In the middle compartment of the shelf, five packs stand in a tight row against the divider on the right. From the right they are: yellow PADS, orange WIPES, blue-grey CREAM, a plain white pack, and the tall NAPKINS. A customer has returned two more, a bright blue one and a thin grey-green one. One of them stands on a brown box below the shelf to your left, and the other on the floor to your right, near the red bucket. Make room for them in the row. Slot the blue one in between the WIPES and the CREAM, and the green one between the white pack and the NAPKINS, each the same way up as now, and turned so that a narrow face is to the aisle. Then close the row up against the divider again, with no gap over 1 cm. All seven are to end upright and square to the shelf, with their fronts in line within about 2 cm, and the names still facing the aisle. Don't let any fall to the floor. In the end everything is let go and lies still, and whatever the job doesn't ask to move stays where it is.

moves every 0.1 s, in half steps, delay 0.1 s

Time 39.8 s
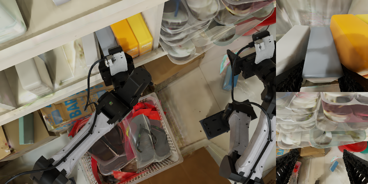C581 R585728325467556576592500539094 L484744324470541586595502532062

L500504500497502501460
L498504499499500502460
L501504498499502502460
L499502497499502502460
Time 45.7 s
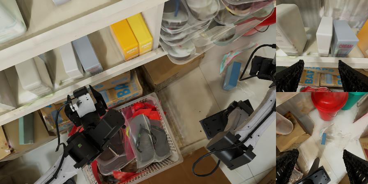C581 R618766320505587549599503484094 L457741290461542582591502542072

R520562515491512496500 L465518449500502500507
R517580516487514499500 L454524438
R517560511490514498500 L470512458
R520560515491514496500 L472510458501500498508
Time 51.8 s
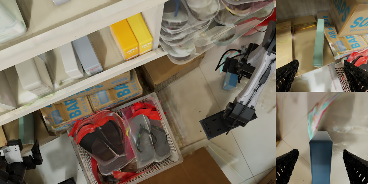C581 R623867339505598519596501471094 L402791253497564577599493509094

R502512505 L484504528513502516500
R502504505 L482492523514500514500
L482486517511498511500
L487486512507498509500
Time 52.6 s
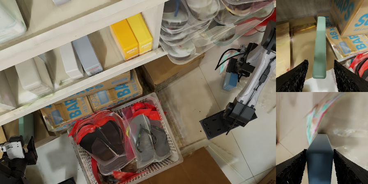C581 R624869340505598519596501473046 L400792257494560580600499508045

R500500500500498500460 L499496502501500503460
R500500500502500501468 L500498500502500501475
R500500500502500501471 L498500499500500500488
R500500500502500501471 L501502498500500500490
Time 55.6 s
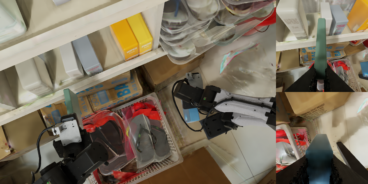C581 R558809295493598519599504514030 L457732267483564575597499523012

R506466485501502492490 L471472497511490511490
R504470491502502494490 L475470498511492509490
R503470493502502494490 L480472501510494508490
R500470496504502495490 L484478502509496506490
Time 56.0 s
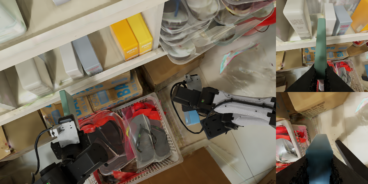C581 R557806293495598518598502517030 L455730267480562576597501525012

R498470495 L488486502505498504490
R500472496504502495490 L494494500
R505476498504504495490
R510480502504506495490
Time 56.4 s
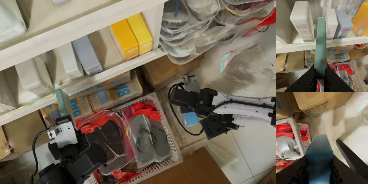C581 R555804292494598518598503520030 L454728267477560577596502527012

R514484503504506495490
R513484505504506495490
R511484505504506495490
R511484505504506495490
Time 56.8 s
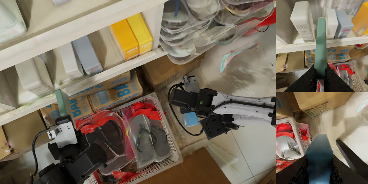C581 R555804292495598518598502519030 L454728267477560577596502527012

R511484505503506497490
R507488503
R506492500
R502496501
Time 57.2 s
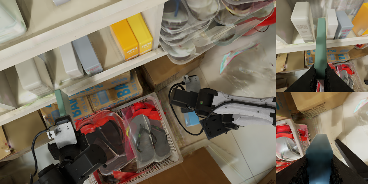C581 R556802292497598519599500517030 L453728267477560577596502527012

hold
hold
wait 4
L492502529501496498490
L485502559499492497490
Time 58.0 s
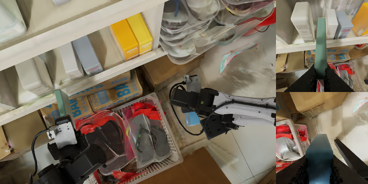C581 R557802292497598519599500517031 L452728268477560577596503527012

L481504579499490497490
L485506591499492497490
L497510598499496497490
L500512597499498497490
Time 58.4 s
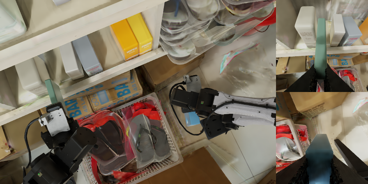C581 R557802292497598519599500517031 L446728280471561574594503535012

L498510601501498498490
L495510602502498496490
L501508578
L500510574
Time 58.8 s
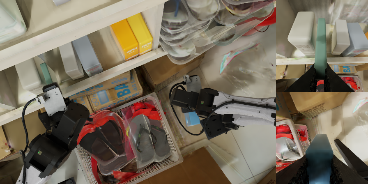C581 R557802292497598519599500517031 L443729290468561572592504538012

L498510575502502494490
L490512584502500494490
L487516590504498495490
L498516568
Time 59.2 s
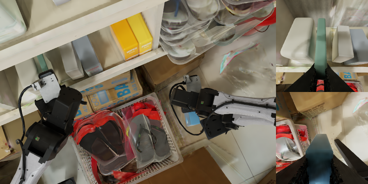C581 R556802292497598519599500517031 L440730299467562571592504539012

L508526551504502495490
L511534537504504495490
L510534530504502495490
L507550525
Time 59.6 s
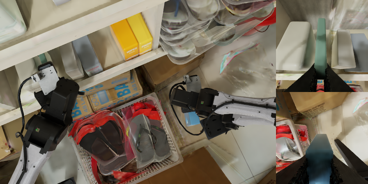C581 R556802292497598519599500517031 L440731303467561573592503539012

L505550519
L506548517
L505542515
L505534515502500494490
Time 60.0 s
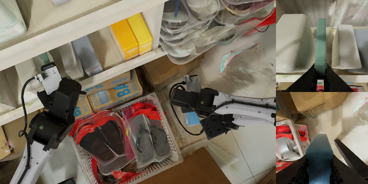C581 R556802292497598519599500517031 L440737303467561572592504539012

L504532512502500494490
L504530512502500494490
L504532510502500494490
L503528510504500495490
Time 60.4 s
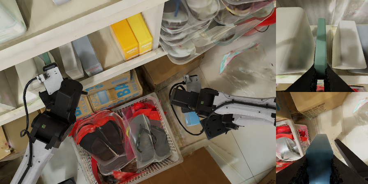C581 R556802292496598519599500517031 L440740303467562571592505538012

L503522510505500493490
L503514510505500493490
L503508510505500493490
L503506510505500493490
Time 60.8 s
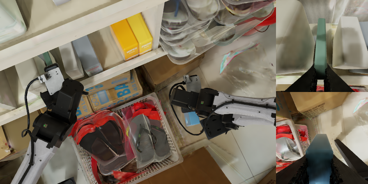C581 R556802292496598519599500517031 L441741304467562571592505538012

L503508508505500493490
L501508507504500495490
L498504504
hold
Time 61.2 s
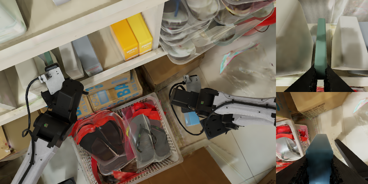C581 R556802292496598519599501517031 L441743305468561573592502538012

hold
hold
hold
hold
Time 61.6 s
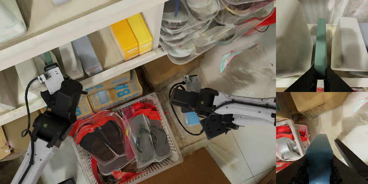C581 R556802292496598519599501517031 L441742305469561573592502538014

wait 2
L500500500500500500524
L500500500500500500524
L500500500498500499519
L499506497
L501508498
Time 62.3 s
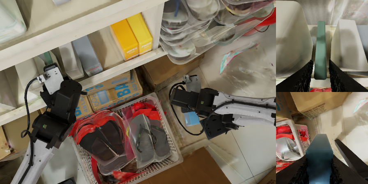C581 R556802292496598519599501517031 L441741305469560574592500538035

L501508498
L501508498
L501508498
L505502478
L508494460
L515486437503500503500
L522480420509498504500
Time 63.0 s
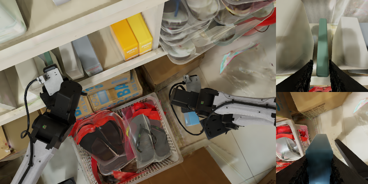C581 R556802292496598519599501517031 L441741302470561573592501538035

L525486411518498509500
L525494411523494513500
L517500425524492516500
L526506435521494511514
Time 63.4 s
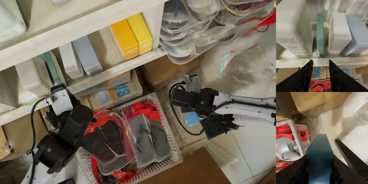C581 R556802292496598519599501517031 L449740287471554579594501534035

L529510440519496508515
L537516440515500506508
L538522438513502505514
L537526435511504505513
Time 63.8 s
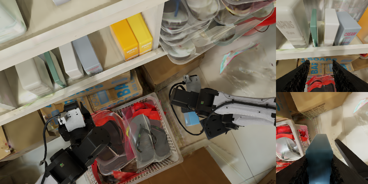C581 R556802292496598519599501517031 L458742279474548584596500529055

L536530433510504506507
L517520453510500506500
L516520455510500506514
L522526451510502508514
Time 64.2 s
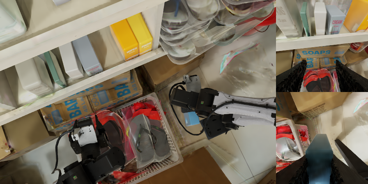C581 R556802292496598519599501517031 L466746269480546587597497524071

L536534439509506510507
L523532453507502514500
R478486491501504498490 L521538459507502516513
R453472483500506500490 L524538458509502515513
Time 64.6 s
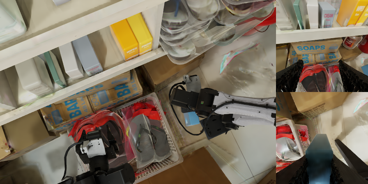C581 R556802292496598519599501517031 L472749262485544588598496519081

R432460477498510499490 L537540450511508515507
R427456479499516497490 L545548453511508515507
R435458478498520495490 L545548464514506514507
R445462476499520493490 L544546472514504512500
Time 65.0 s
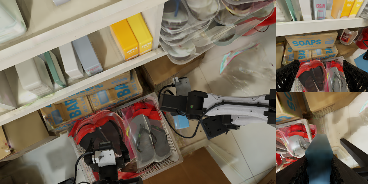C581 R540794287493598518599504515031 L483758254489543590599498513093

R449464477499520491490 L547546485515504510500
R446466478499518491490 L552544493514504508500
R444466479498518488490 L558542500516504504500
R461476484500516489490 L552528500514504502500
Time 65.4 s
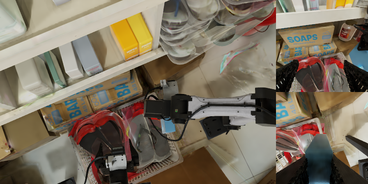C581 R529788284494598518599505510031 L488766253489541591599502511093

R463484489500512489490 L559528503515504500500
R466490493501510487490 L567532506515506500500
R455490493499508487490 L575544507517506500500
R468494494500506489490 L555534503514506503500
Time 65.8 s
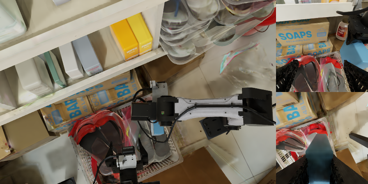C581 R518784283495598517600504506031 L498774254490539592599500510093

R464498498499502491490 L557534504515506506500
R461502501500500489490 L563534504516508504500
R445504503500500489490 L571542505515508506500
R457506504499500491490 L555536503514508508500
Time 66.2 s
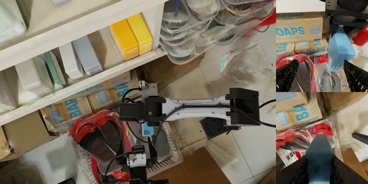C581 R511783282495598517600504506031 L505780255492537593600498509094

R485508505500500489490 L534518518512506507500
R507508503500500489490 L516500530512504507500
R513508501500498489490 L506496539511502509500
R510510502500498489490 L494500532510500513500
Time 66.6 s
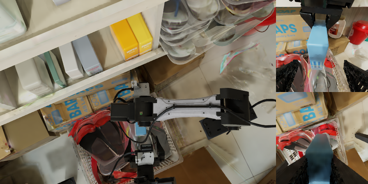C581 R507783282495598517600504506031 L511783258496535593600497506094

R510510502500500489490 L489502528508500512500
R510508502500500489490 L492502520508502512500
R508508501501500492490 L490502520506502511500
R506504502 L489500521506500511500
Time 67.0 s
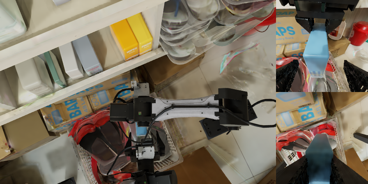C581 R508784282498598517600501506031 L510783262495534594600499505094

R504502502 L492498520505500509500
L491498518505500509500
L491500518503500508500
L489502511503500508500
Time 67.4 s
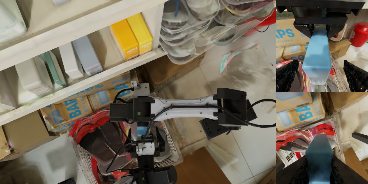C581 R509784282499599517600500506031 L510783265495533594600499506094

L491502505503500508500
L492504499501502507500
L490504498501502507500
L490506498501500507500
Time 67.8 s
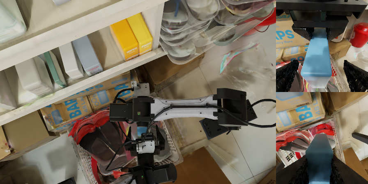C581 R509784282499599517600500506031 L510782266495533594600500506094

L490504498502500505500
L494500500
L494500498
L496498498
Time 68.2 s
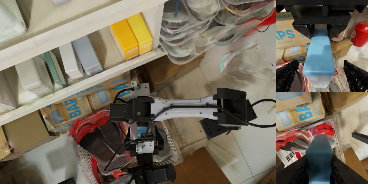C581 R509784282499599517600500506031 L509783266495533594600502505094

L498496499
L498496499
L498496499
L498496499
hold
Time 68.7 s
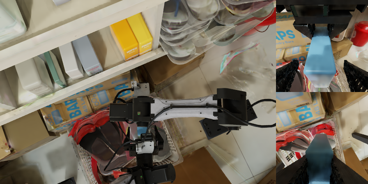C581 R509784282499598517600500506031 L509783266494532595600502505094

hold
hold
hold
L503498497500500500460
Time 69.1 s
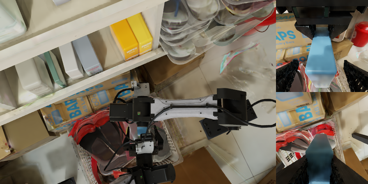C581 R509784283499598518600500506031 L509783266494532595600502506094

L504496495500500500460
L504496495500500500460
L502496496500500500460
L503496497500500500460
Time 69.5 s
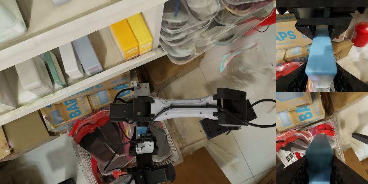C581 R508784283499598518600500506031 L509783266494531595600502506032

L502496496499500502468
L502498496499500502471
L502498496499500502471
R502500501498500499540 L503496497498500499471
R502500501498500499540 L503496497
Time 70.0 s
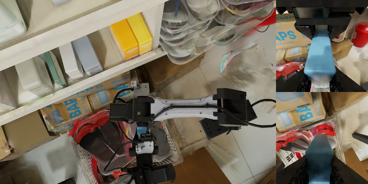C581 R508784282499598518600500506037 L509783266494531595600502506030

R503500499500500500532 L505496498
L509492499
L510490502502500494490
L510492502
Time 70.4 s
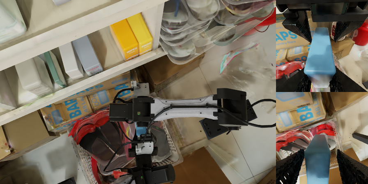C581 R508784282499598518600500506069 L508783265493532594600504506030

L506494502
L506496502
L504496502
R506470502513500499500 L503498482
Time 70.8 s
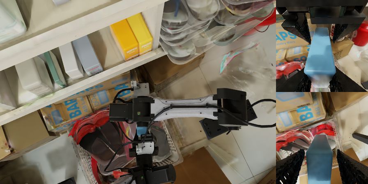C581 R508784282499598518600500506069 L509783266493532594600504506030

R507440503526500500500 L505498461
R507436505528500501500 L503498460
R534444507523494503500 L484496459
R569458515516490502500 L464496462501494507490
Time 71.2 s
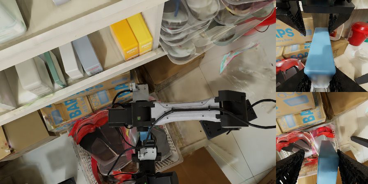C581 R508779282498596527600499509069 L512782259498533594600498503030

R570466518512492503500 L458496470503494510490
R575476513507486503500 L444480479505496509490
R575492511504480500500 L428464490506496507490
R588506512501476498500 L413452497506496507490
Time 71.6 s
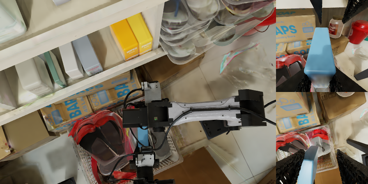C581 R522775284498595530599498514069 L508781255497534594600498504030

R582502512498476504500 L408450499506496511490
R573500510499474508500 L410454504506496513490
R572502510497476507500 L411460507504496517490
R572504508495474507500 L420458515505496519490
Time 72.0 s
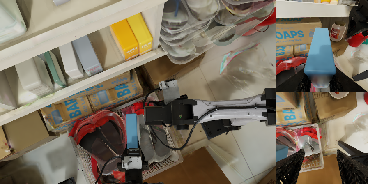C581 R537775286495595530597497526069 L499771254499534594600493504030

R573506506493474506500 L429454527505494519490
R575508502492474503500 L434452534504494521490
R548508498493480501500 L446448543502494522490
R526508493494486498500 L457444547502494522490
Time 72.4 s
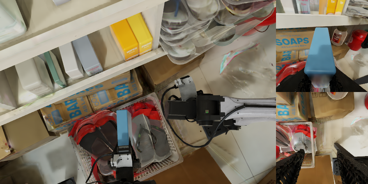C581 R549775288489595529594501535069 L492761258497532595599492506030

R509510493494490498500 L469444550500494522490
R506512491494494498500 L485436552499496519490
R506510491494496498500 L493428553497498514490
R503508493 L493428553497498512490
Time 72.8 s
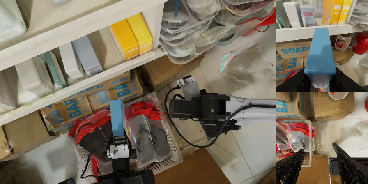C581 R550775288489595528592499539069 L490751266491531595599497510030

R502506494 L492430553495498511490
R502504496 L494434552495498511490
L495440550495500511490
L496462535495500513490
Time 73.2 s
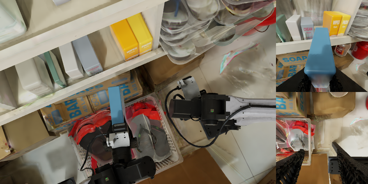C581 R550776287490596526592499539069 L490738274489530595599495513030

L498478532492502514490
L499488528492502514490
L501490530490502513490
L503496529493500512490
